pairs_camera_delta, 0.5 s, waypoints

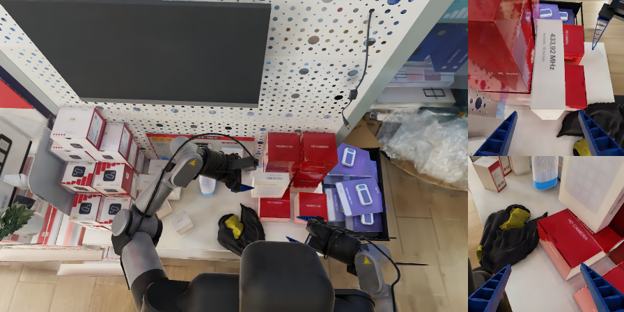R 223 266 1027, -68 -14 72, 53 -78 34, 80. L 58 77 991, 73 26 63, 2 91 -41, 69. Camera 1200, 0 -41 -91

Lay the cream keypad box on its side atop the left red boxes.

R: position x=+0 y=+0 z=+0 grip=+1 | L: position x=+36 y=+14 z=+31 rotation rx=-0.1 ry=+0.0 rz=+0.1 grip=-5
